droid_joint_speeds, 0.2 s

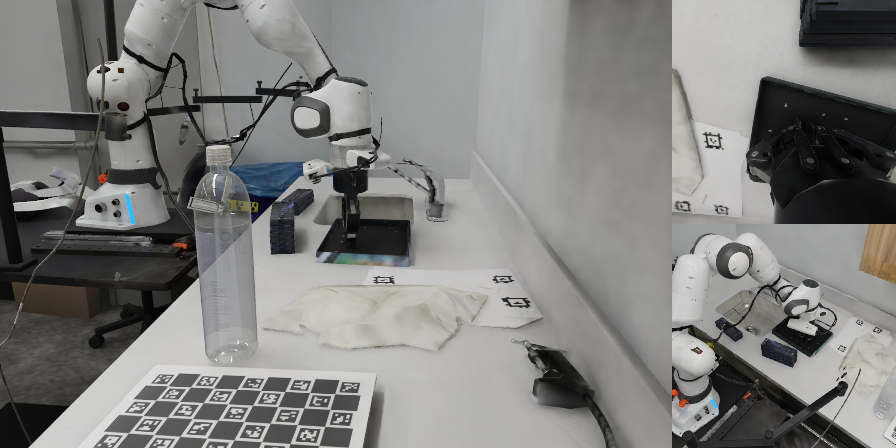R joints 5 30 -19 -123 19 150 -39, 546 -146 22, -1 0 -100, -18 98 0, 18. Camera 635 -1264 387, -10 95 -28, 99 11 -1

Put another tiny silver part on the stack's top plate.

[-0.01, 0.00, 0.01, -0.01, 0.00, 0.01, 0.00, 0.80]
